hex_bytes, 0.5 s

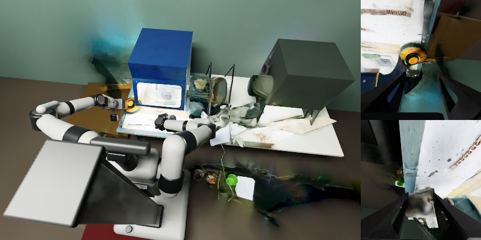R -40 1053 577, 34 94 1, -6 1 100, 54. L -421 959 701, -1 87 48, -100 0 -1, 69. Camera 1112, 0 85 52, 100 0 0

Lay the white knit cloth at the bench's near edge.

A0581681B7F88077F2D8A800800800800800800396
